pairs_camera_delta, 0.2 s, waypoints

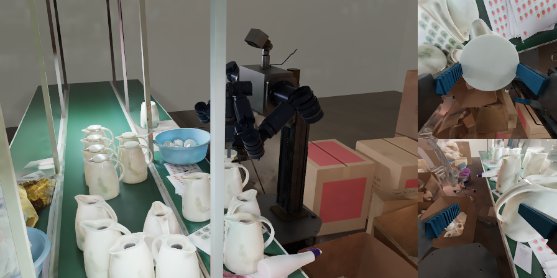R 205 100 1874, 18 69 -70, -98 7 -19, 92. L 93 61 1749, 0 94 35, 0 -35 94, 77. Camera 926, 0 -94 -34

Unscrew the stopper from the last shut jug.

R: position x=-1 y=+0 z=-1 rotation rx=-0.3 ry=+0.3 rz=+0.2 grip=+1 | L: position x=-30 y=+0 z=+0 rotation rx=+0.0 ry=-0.1 rz=+0.1 grip=-41
